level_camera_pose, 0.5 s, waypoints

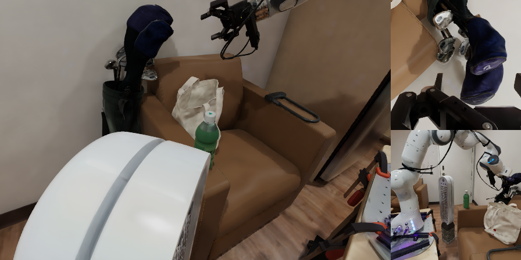R 53 127 818, -85 47 25, -53 -75 -39, 87. Camera 483, 6 59 80, 100 -9 0
R513532454415547525447425461087

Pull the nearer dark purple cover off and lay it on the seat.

R490529458417540539450415481088
